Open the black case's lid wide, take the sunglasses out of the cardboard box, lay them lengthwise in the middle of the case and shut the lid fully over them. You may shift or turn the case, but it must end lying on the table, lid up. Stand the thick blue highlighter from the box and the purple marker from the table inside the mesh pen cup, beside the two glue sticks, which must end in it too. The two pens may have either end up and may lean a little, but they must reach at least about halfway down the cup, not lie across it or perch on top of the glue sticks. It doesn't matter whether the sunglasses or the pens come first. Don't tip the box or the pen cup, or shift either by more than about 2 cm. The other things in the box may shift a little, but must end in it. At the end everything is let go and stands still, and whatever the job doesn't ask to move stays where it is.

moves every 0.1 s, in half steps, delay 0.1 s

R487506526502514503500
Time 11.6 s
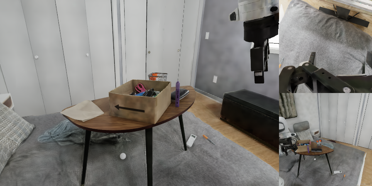C518 R592534372526597504438520424087e660463287

R475514551502528506500
R473514560502530506500
R466518574500536507500
R458516583501540509500
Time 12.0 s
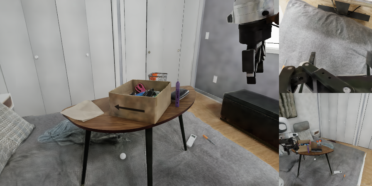C518 R590536377524597504430520431087e657461289

R461512573501536509500
R458514576501538509500
R454514581501542512500
R457512568500536510500
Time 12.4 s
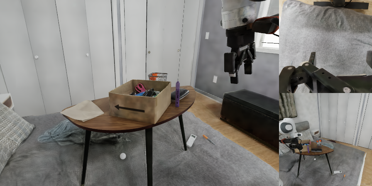C518 R585539388521598502418519445087e649456297

R456514574500538510500
R453514579500542510500
R457512571501538509500
R455514575501538509500
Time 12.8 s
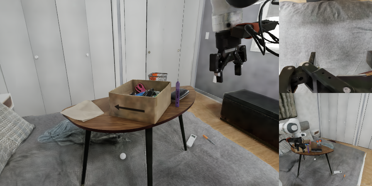C518 R580541398517599500409516461087e643453305

R451516580502542510500
R456514570501536509500
R455516575500538510500
R453518579501542512500
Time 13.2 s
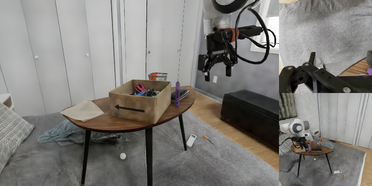C518 R575543409513599500403513479087e637451315

R457516571500536510500
R455518575500538510500
R453518579501540512500
R456516570501536509500
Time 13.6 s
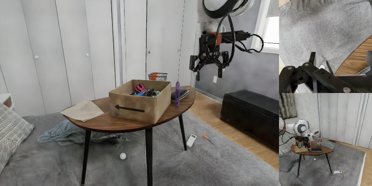C518 R571546419508600499400508497087e633450324

R455518575502538510500
R452518582501542512500
R459516570501536509500
R456518577500538510500
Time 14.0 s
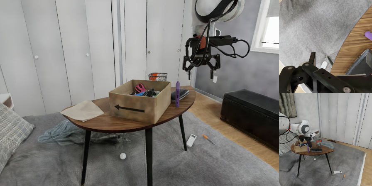C518 R565548429504600501401504516087e629451333

R455520582501542512500
R458518573501536509500
R459520577500538510500
R460518576501536509500
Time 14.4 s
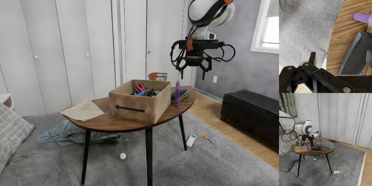C518 R560551439500600502406499533087e626453342

R464518574501536509500
R473514555500526507500
R478512549499522506500
R482510544501520504500
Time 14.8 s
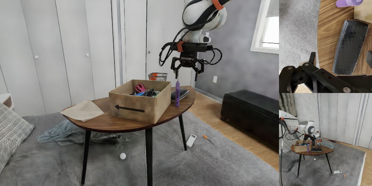C518 R556553447497600503412496547087e623455349

R482508541501520504500
R483508539501518504500
R487508534501514504500
R487508531501512504500
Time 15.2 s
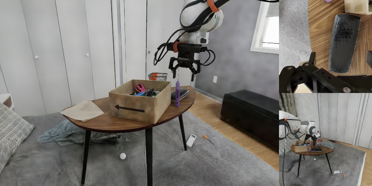C518 R553554452495600504416494554087e622457353

R489508530501512502500
R488508528501512502500
R489508527501512502500
R493508522501510502500
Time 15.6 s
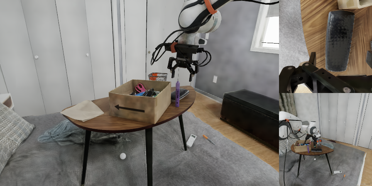C518 R552554455494600505419492558087e621458355

R496506515500506500500
R496506512
R497504509
R498504508
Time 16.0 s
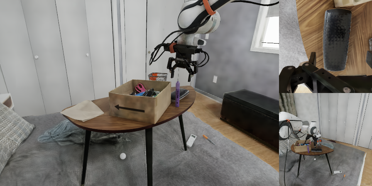C518 R551555456493600505420492560087e621458356

R499504506
R501502504
hold
hold
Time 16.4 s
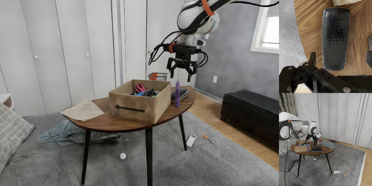C518 R551555457493600505421492561087e620459357

hold
hold
hold
R500522500500502500489
R499544503500502500489
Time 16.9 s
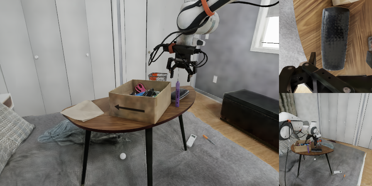C518 R551555458493600505421492561087e620459357

R499560503500504500491
R498564504
R499558503
R500538500
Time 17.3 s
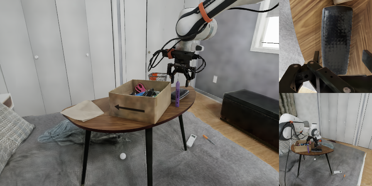C518 R551563458494600504422493562076e619461360

R500528500
R500522500
R502522499503502501500
R501524497
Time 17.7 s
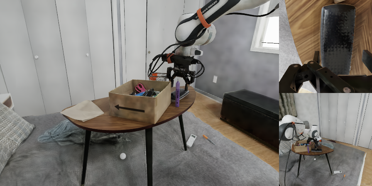C518 R551567459494600504422493562076e618462362

R501526497
R501526497
R502524499502502503500
R503516498
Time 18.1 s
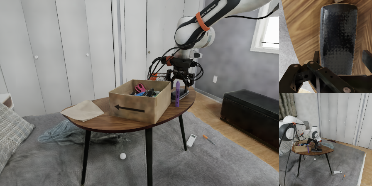C518 R550570459495600504422493563076e617463363

R503510498
R504506495
R501504494
R503504493
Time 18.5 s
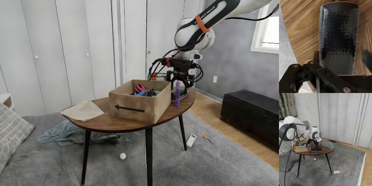C518 R550571460495600504423493563076e617463363

R503504493
R503502493
R503500493
R504496495
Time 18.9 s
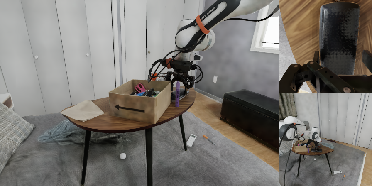C518 R550573459494600505423492563076e617463363

R504494495
R502492496
R501494497
hold
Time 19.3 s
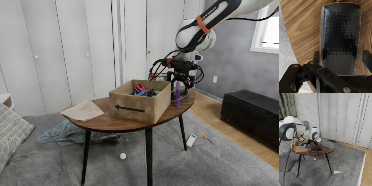C518 R551572459494600506423492563076e618462363

hold
hold
hold
hold
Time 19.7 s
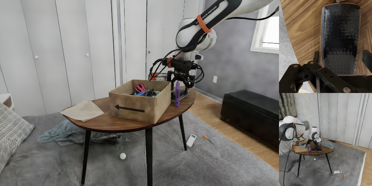C518 R551572459493600506423491563076e618462362

hold
hold
R498502501500500500460
R498500501500500500460
R498500501500500500460
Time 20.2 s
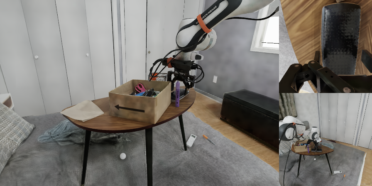C518 R551572459493600506423491564069e618462362

R498500501500500500460
R500500500499500498460
R500502500499500498460
R502488496495496493460
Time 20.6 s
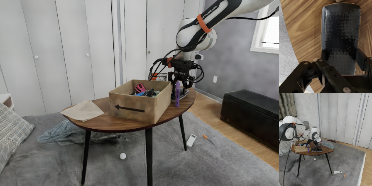C518 R551571459493600506423491564054e618462362

R507474493492494488490
R519460489486486480490
R529446492482478474490
R528452498482476471490
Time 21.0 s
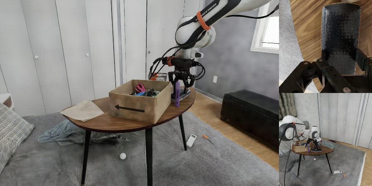C518 R553569456498600500421498562054e618462362

R522464504485476471490
R516480509488478472490
R509492513491484477490
R509498513490484475490
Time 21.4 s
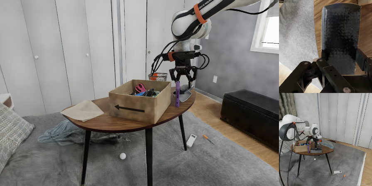C518 R557564454510599492417513553054e616464364

R512498514488484472490
R514498513489484474490
R507498517494488480490
R504496519498492487490
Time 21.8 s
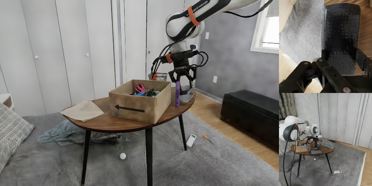C518 R558564453521597486416525547054e613467368

R504494519500494490490
R505494518502494492490
R505494518503494493490
R506494515503494493490
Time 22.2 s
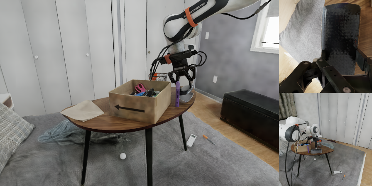C518 R558565453523596485415528546054e612469369

R504494512501496494490
R501496509
R499498506
hold
